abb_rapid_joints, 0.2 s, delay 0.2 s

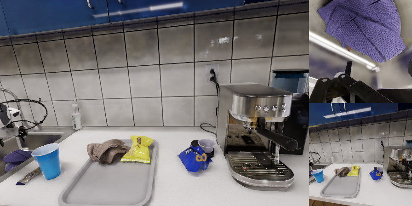R joints 48 67 0 -65 -7 159 9, 578 640 32, 33 30 -89, -68 73 -1, 86. Camera -3 -337 414, 94 22 -25, 21 -97 -7
MoveAbsJ [48.0,66.6,-0.2,-65.4,-7.0,158.9,8.6], vmax, fine, tool0;
g_MoveTo 86.5;

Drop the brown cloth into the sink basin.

MoveAbsJ [48.0,60.0,-0.2,-73.3,-7.0,160.3,8.8], vmax, fine, tool0;
g_MoveTo 86.8;
